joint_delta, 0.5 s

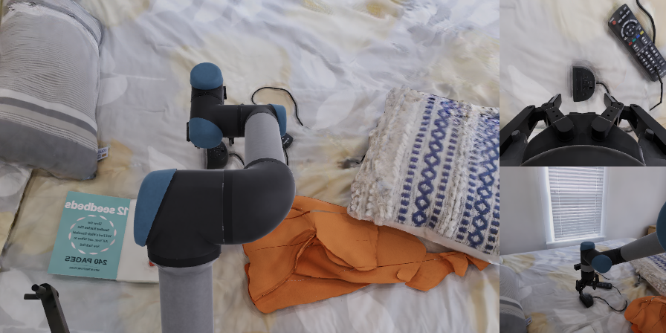R joints -173 -44 79 -124 -90 -5, 706 220 76, 0 0 -100, 21 -98 0, 85. Camera -15 35 1208, 50 6 -86, 12 -99 0

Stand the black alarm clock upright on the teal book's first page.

R498537484480500508501
